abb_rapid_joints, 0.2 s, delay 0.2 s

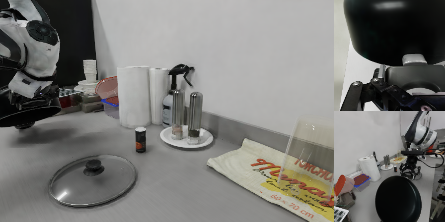R joints 6 12 9 -142 74 139 42, 436 238 175, 0 70 -72, 100 -1 -1, 84. Camera 268 -605 399, 67 68 -31, 71 -70 2
MoveAbsJ [5.7,11.6,9.5,-141.6,73.6,139.3,41.7], vmax, fine, tool0;
g_MoveTo 84.2;

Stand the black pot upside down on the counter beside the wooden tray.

MoveAbsJ [5.4,25.4,9.7,-135.3,79.1,141.2,33.6], vmax, fine, tool0;
g_MoveTo 43.7;
